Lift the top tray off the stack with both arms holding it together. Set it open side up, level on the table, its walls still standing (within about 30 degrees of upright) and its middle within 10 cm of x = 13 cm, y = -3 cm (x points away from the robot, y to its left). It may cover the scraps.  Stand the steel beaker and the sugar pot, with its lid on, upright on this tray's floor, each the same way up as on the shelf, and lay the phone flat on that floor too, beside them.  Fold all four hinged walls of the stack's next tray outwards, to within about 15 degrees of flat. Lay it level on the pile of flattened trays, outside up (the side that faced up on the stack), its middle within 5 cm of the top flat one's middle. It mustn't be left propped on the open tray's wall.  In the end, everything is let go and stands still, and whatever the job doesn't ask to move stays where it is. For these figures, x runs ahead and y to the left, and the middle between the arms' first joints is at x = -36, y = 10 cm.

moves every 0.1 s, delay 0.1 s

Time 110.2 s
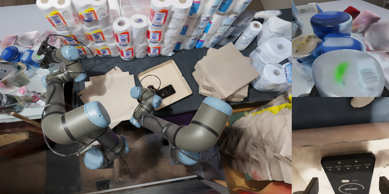C573 R532794343552583521463500593087 L340725380417551520524500597078

R499496500
R499499500
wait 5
R503496500499502501500
R515489499499507505500
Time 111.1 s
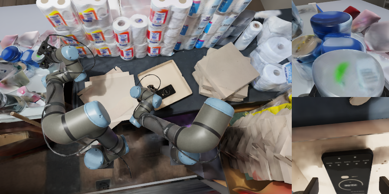C573 R531792343552583521463500593087 L340725380417551520524500597078

R532478497499513510500
R548467493499520515500
R559458488499525520500
R566451481500529524500
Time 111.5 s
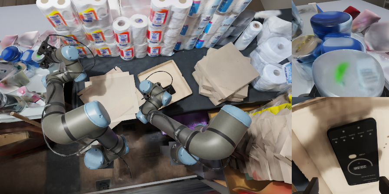C573 R543783341542590511481497598087 L340725380417551520524500597078

R569447473502530526500
R567444465504531527500
R563444458506530527500
R554446454509528526500
